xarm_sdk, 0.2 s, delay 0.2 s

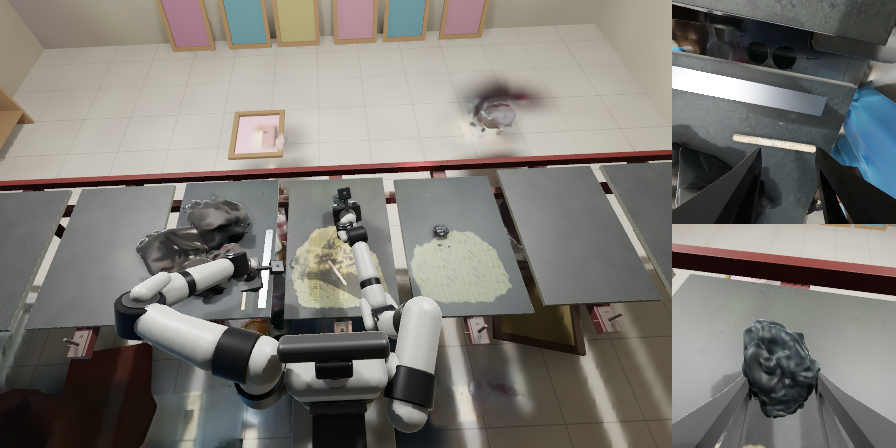R 639 -34 80, 85 17 -50, 20 -98 0, 46. L 322 265 102, 0 0 -100, -98 -19 0, 39. Camera -131 -14 1196, 53 1 -85, -3 -100 -2
right.set_servo_cartesian([639.0, -34.1, 79.9, -179.6, -60.0, 11.1])
right.set_gripper_position(433)
left.set_servo_cartesian([321.9, 265.0, 101.9, 179.8, -0.2, -79.1])
left.set_gripper_position(365)

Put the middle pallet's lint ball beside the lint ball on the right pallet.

right.set_servo_cartesian([596.5, -136.8, 82.6, -180.7, -59.6, 7.1])
right.set_gripper_position(150)
left.set_servo_cartesian([321.9, 265.1, 102.0, 179.8, -0.2, -79.0])
left.set_gripper_position(373)
